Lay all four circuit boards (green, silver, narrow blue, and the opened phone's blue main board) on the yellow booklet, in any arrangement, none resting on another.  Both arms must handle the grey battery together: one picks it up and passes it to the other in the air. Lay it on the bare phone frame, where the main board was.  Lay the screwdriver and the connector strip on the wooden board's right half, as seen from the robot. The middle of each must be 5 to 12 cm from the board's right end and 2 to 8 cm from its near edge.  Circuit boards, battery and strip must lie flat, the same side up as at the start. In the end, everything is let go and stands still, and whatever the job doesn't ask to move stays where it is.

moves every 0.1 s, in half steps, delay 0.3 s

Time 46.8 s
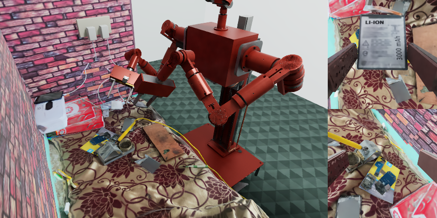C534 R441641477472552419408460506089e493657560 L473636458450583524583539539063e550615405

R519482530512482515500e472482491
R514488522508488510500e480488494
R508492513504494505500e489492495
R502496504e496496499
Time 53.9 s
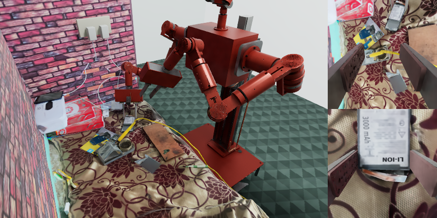C534 R448694506501591458400500499063e500659561 L479624457449583524583540538044e549608403

hold
hold
hold
hold
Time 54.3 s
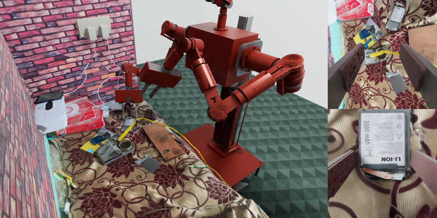C534 R448694506501590457400500499070e499660563 L479624457449583524583540538044e549608403

R500488500
R500476500
R501460481500506500509
R504450462502512501509
R502470475502508501500
R500492493e489500505
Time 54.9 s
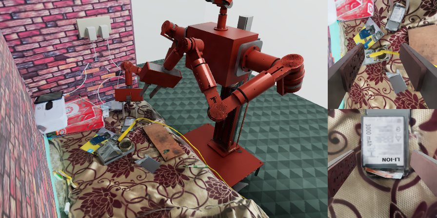C534 R449691506501591458400501500073e498659562 L479624457449583524583540538044e549608403

Re491502510
hold
hold
hold
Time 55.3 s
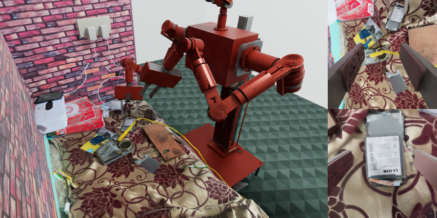C534 R449685501498591458400500505078e496657558 L479624457449583524583540538044e549608403

L499504497498502499500e501500498
L499516494497506498500e501504498
L500530493493510496500e503508499
L502544489490514491500e502510501
L504556483487518487500e503512502
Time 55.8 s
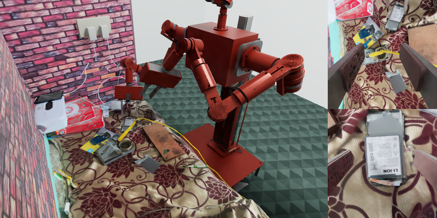C534 R449686501498591458400500504078e496657558 L479624456450583524584540537044e549608403

L507568483487522487500e504516501
L511576481487526484500e507518500
L516582480488530482500e506518502
L522586479488532482500e507520500
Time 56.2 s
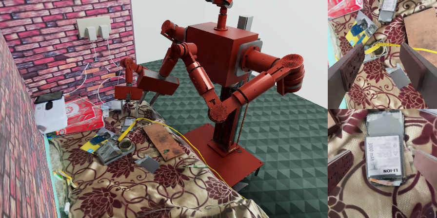C534 R449686501498591458400500504078e496657558 L479634453458588522590537523044e550609403

L527590477491534482500e509520501
L532590478493534481500e508522503
L535588480496534481500e507520504
L540586481499534480500e507518504
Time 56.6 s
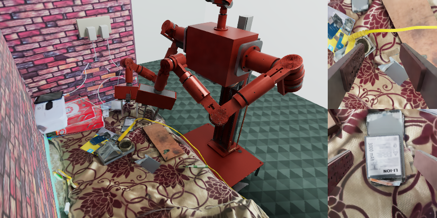C534 R449686501498591458400500504078e496657558 L483652449476595521597526497044e551613403

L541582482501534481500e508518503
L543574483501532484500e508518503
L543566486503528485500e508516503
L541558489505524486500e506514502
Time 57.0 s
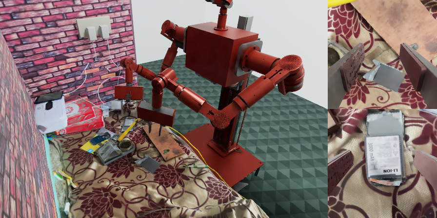C534 R449686501498591458400500504078e496657558 L491672444496597522595511470044e553618403

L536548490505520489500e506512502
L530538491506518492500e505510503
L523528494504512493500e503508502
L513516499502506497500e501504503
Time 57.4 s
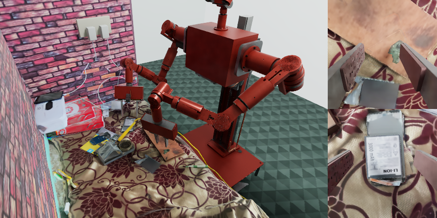C534 R449686501498591458400500504078e496657558 L499685441511596524587502451044e554621404

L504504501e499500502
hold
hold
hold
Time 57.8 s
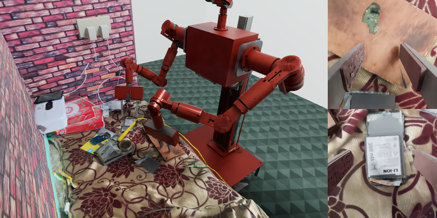C534 R449686501498591458400500504078e496657558 L503690440517595525583500444044e555623404

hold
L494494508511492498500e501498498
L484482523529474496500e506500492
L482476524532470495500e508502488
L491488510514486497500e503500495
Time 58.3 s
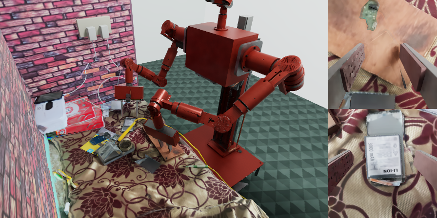C534 R449686501498591458400500504078e496657558 L504690440517595527584501445044e555623404

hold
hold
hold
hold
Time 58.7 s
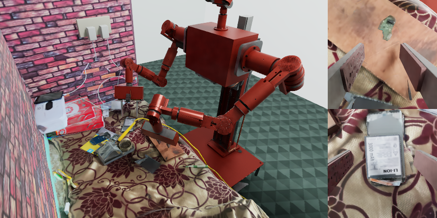C534 R449686501498591458400500504078e496657558 L501687444514589544590506458044e556624402

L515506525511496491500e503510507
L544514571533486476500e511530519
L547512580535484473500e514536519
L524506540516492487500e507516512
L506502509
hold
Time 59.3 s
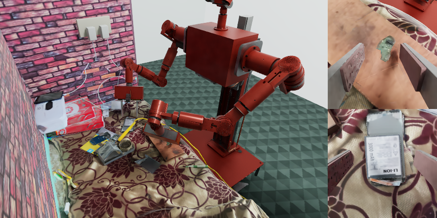C534 R449686501498591458400500504078e496657558 L507689453520580557593502464044e557627404

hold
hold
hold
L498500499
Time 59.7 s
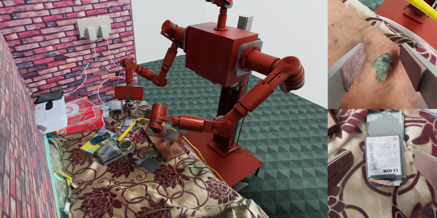C534 R449686501498591458400500504078e496657558 L508690456521577561594500466044e558629405

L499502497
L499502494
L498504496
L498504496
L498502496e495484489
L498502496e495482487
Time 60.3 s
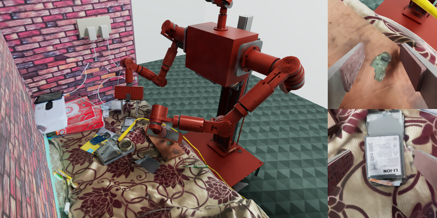C534 R449686501498591458400500504078e496657558 L509690456522576561594499467044e558629405

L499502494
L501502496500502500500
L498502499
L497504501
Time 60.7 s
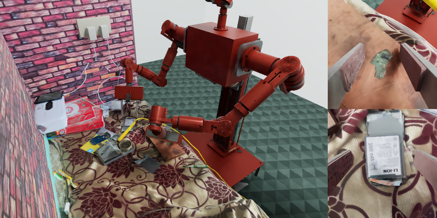C534 R449686501498591458400500504078e496657558 L508691455522576561594500467044e558627404

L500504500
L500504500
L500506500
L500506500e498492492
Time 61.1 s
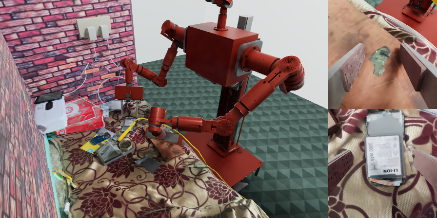C534 R449686501498591458400500504078e496657558 L508692454522576561594499466044e557626404

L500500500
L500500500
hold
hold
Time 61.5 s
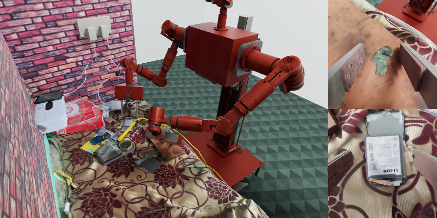C534 R449686501498591458400500504078e496657558 L508692455522576561594500466044e557625403

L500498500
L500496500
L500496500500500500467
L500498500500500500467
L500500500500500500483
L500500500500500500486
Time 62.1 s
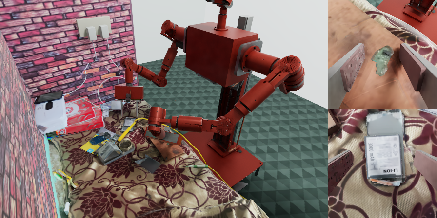C534 R449686501498591458400500504078e496657558 L508692455522576561594500466036e557625403

L500500500500500500486
L500500500500500500486
L500488500
L500476500
L488458499498496503490
L475442498494490506490
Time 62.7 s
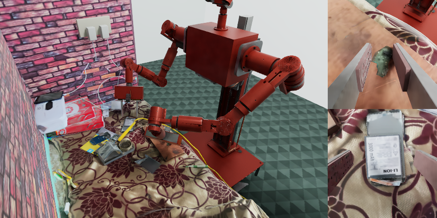C534 R449686501498591458400500504078e496657558 L508691455522576561594500466026e557625402

L485464497496494502490
L498492499
hold
hold
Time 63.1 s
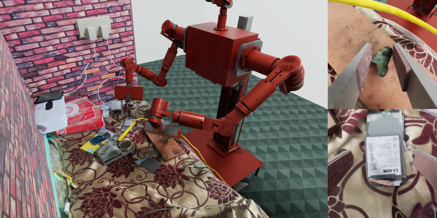C534 R449686501498591458400500504078e496657558 L505682455518578560595501470026e557624400

hold
L501498498497500501490e500502500
L503488495490500500490e501502503
L507478490480500501490e498502506
L504468483472496503490e496504509
L500462476468490505490e498504511
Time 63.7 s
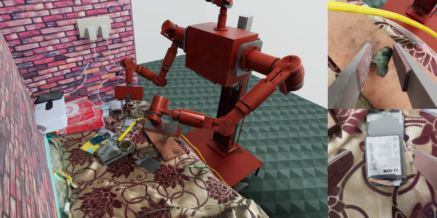C534 R449686501498591458400500504078e496657558 L505681454518580558595501470026e557623400

L496458473468486508490e498504511
L492458473472484510490e498504511
L491464474479484510490e500504507
L494478484488488507490e501504503
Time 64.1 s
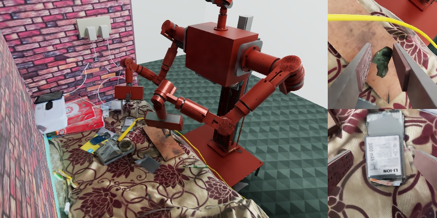C534 R449686501498591458400500504078e496657558 L506674449513590540597497475026e557623401

L499492494495496504490e500502500
hold
hold
hold
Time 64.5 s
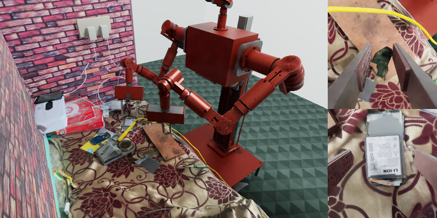C534 R449686501498591458400500504078e496657558 L504668446505595529599500485026e556624402

hold
L504492515499502502490e498504511
L515472553501508506490e491514538
L526450587504512512490e490526565
L533436595506510516490e491528581
L531438579507506514490e493522575
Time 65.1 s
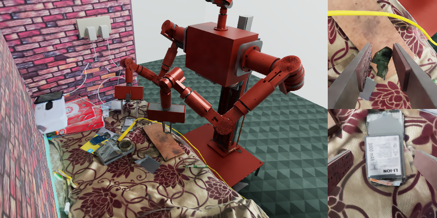C534 R449686501498591458400500504078e496657558 L505666448504596528599501484026e556625405

L520458549505502511490e495512550
L508484517e499504519
L502498504
hold
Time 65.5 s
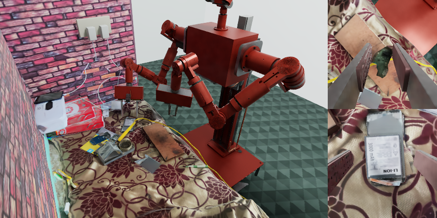C534 R449686501498591458400500504078e496657558 L512654466496595532597512477026e554630419

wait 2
L495508504502496501490e504506501
L477530516506482502490e515524506
L458556530511468502490e530542513
L445578535514458505490e544558517
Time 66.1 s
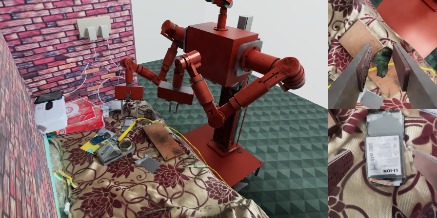C534 R449686501498591458400500504078e496657558 L512653467495594533597513478026e555631421

L439592536515452510490e556568521
L444596532514454512490e564568526
L454590529511460512490e564560531
L463576526508466513490e559550528
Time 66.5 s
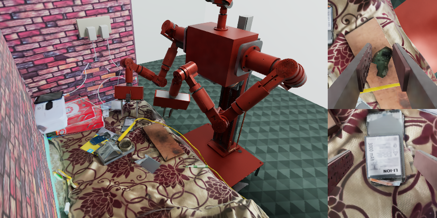C534 R449686501498591458400500504078e496657558 L502666474482591538598518506026e561640424

L477556520505476511490e548536522
L489532512503488507490e529522515
L498512506e513508506
hold
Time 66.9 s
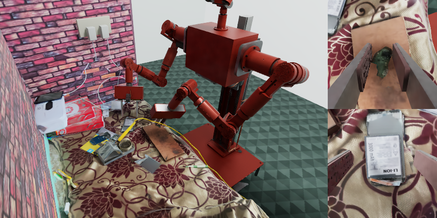C534 R449686501498591458400500504078e496657558 L492683479462585537590525535025e574652429

hold
hold
hold
L498508506
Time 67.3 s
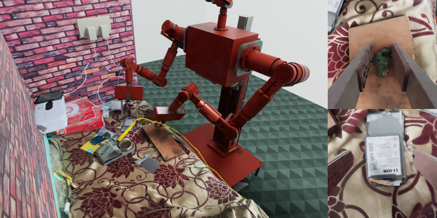C534 R449686501498591458400500504078e496657558 L491687481460584536589526538025e577655431

L499518512
L502520508
L501516503
L500506500501502498514e499498487
L500500500501502498507e496498488
hold
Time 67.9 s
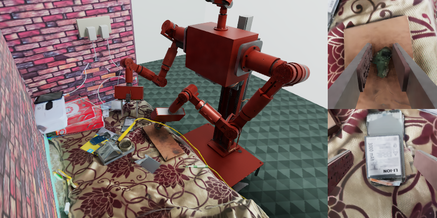C534 R449686501498591458400500504078e496657558 L491690482459584536588526539025e578655432

hold
hold
hold
hold
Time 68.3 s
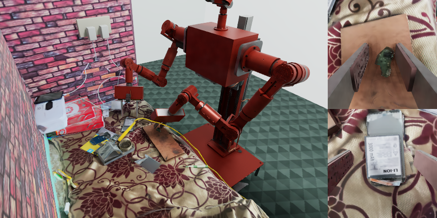C534 R449686501498591458400500504078e496657558 L491690482460584537589525538033e578655431

L500490500
L500478500
L495456489
L490440479
L484426467
L478414458e450454452
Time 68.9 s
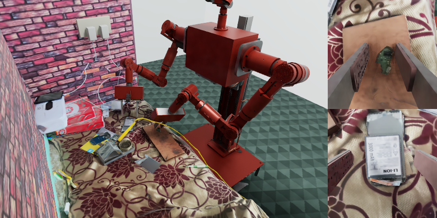C534 R449686501498591458400500504078e496657558 L492688482461584537589525538033e576654430

L485448475e469468460
L494488491
hold
hold
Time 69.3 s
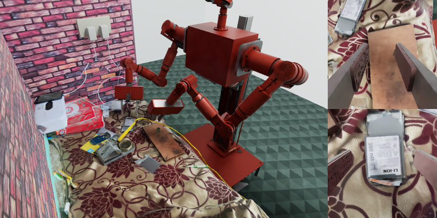C534 R449686501498591458400500504078e496657558 L488672475460584537589525538033e568647425

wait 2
L496476481502498501500e494490484
L488416436508494503500e476464450
L486370411511494505500e464442425
L493388432508496506500e471446439
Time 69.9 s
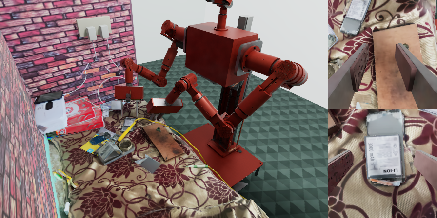C534 R449686501498591458400500504078e496657558 L488670474460584537589525538033e566645422

L497450472e488476475
L498490496
hold
hold
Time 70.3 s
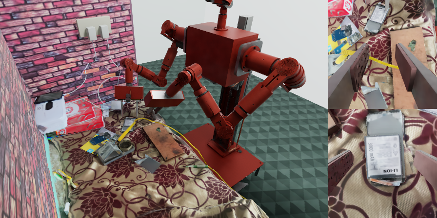C534 R449686501498591458400500504078e496657558 L485649460456580541587526543033e561637412

hold
L492518473509488490500e506498485
L470554412527456467500e518494449
L459570364540430455500e527488429
L470546383534442467500e524490444
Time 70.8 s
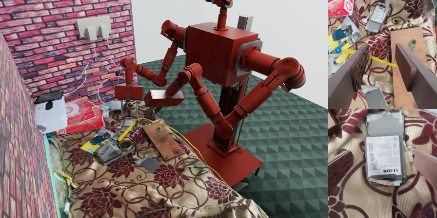C534 R449686501498591458400500504078e496657558 L485650459457580541586523545033e562636410

L489516449515476488500e511496476
L498502492
hold
hold
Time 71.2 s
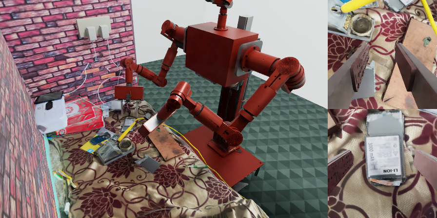C534 R449686501498591458400500504078e496657558 L479662437461581544564489576033e566635400

hold
L493506500e497498501
L476524500e492496504
L456546501497498501500e488492511
L443566498496496499500e483490515
L441580491494496501500e482488517
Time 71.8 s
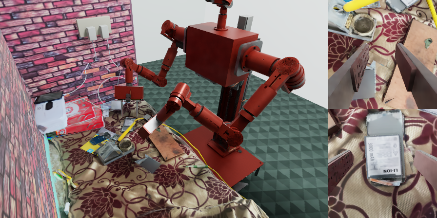C534 R449686501498591458400500504078e496657558 L478663437461580545563488577033e566635399

L444588484492496502500e482488517
L454590476487496501500e480488518
L465578474487498501500e484488516
L476562479490498500500e487490513
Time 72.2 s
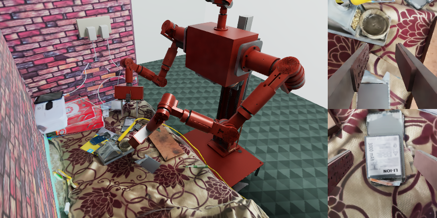C534 R449686501498591458400500504078e496657558 L466678435459582541561491579033e562632402

L487536487492498502500e493496507
L496512495e499500502
hold
hold
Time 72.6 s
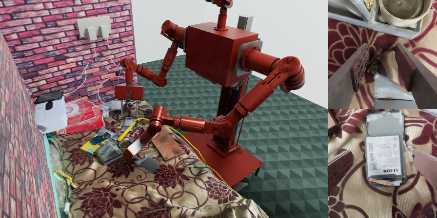C534 R449686501498591458400500504078e496657558 L459694431458585533560498580033e559630405

hold
hold
R511494495500500500464
R521486490500500500464
R514490493500500500480
